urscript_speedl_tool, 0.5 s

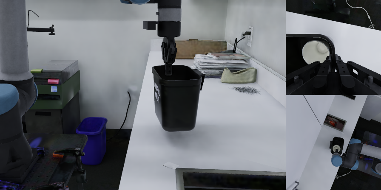R 85 216 933, 0 100 -6, -14 6 99, 7. Camera 409, 0 31 95, 100 0 0

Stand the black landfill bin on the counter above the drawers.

speedl(in_tool([-0.025, 0.278, -0.017, 0.01, -0.02, -0.33]), a=5)
rq_move(255)
